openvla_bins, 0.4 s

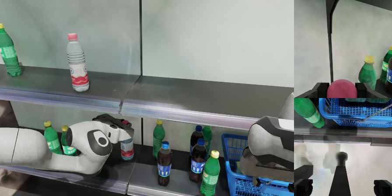R 361 247 546, 0 90 44, 98 9 -19, 78. L -102 119 917, 65 -8 75, 74 31 -60, 33. Camera 774, 0 -89 -45

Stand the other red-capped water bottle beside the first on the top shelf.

128 128 128 128 128 128 255 84 131 54 128 126 125 0
